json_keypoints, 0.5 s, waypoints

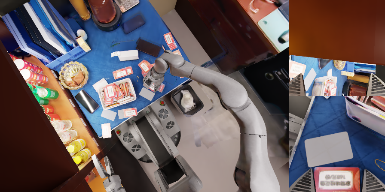R 549 -191 20, -8 26 -96, 97 25 -1, 90. L 357 262 220, 92 0 -39, 39 2 92, 119. Camera 432 -63 1080, 8 -6 -100, -56 -83 0
{"right": {"points": [558.0, -222.6, 135.9, 495.3, -205.5, 20.9, 601.8, -177.5, 19.8]}, "left": {"points": [246.2, 262.4, 266.8, 383.7, 263.7, 284.4, 330.0, 261.2, 156.4]}}

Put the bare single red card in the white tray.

{"right": {"points": [559.4, -220.1, 134.5, 496.0, -202.4, 19.6, 604.2, -173.8, 18.9]}}
